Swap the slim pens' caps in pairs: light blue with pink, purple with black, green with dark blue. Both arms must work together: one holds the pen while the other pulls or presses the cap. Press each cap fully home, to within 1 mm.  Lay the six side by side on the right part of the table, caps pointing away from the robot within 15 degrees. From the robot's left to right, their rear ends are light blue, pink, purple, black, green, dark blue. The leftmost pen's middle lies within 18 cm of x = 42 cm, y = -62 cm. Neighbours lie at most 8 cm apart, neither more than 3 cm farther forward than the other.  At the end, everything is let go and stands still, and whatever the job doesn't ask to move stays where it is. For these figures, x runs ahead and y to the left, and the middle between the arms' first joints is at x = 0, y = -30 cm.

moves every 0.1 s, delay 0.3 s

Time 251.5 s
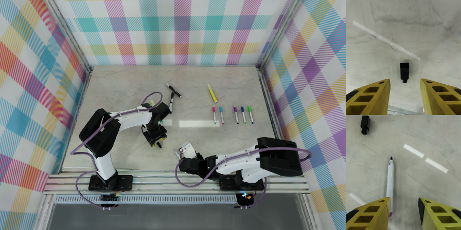C560 R512731324465576556582496557034 L478731344509598482583503556036

R487492499504501503500
R487492499504501502500
R489491501504502502500
R491490502504502502500
R494489503505503502500
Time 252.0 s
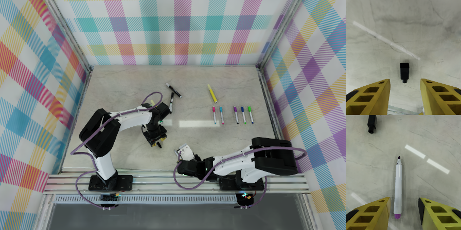C560 R510732322464575555582496558034 L478731344509598482583503556036

R495490503505502502500
R495490503504502502500
R495490504504502502500
R496491503504502501500
R498494502503502501500
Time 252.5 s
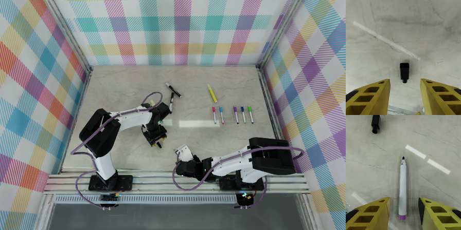C560 R508732322463575555581497558034 L478731344509598482583503556036

R501498501
R503501501
R503502500
R503502499
R502502499
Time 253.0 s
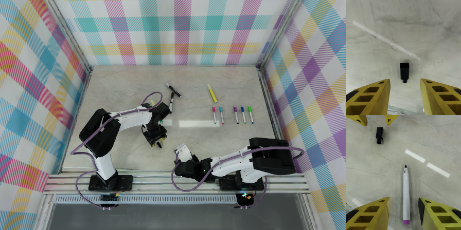C560 R507729323463571559583497556034 L478731344509598482583503556036

R502502499
R502502499
R502502499
R501502499
hold
hold
